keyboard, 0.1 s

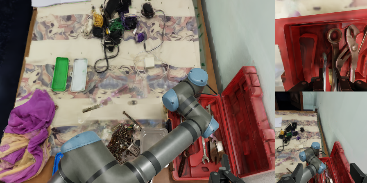R 200 427 63, 17 56 81, 98 -11 -13, 88. L 223 1093 379, -1 99 -14, 100 1 -4, 22. Camera 1153, 0 91 42, 100 0 0

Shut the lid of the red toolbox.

L> d1 r4 x1
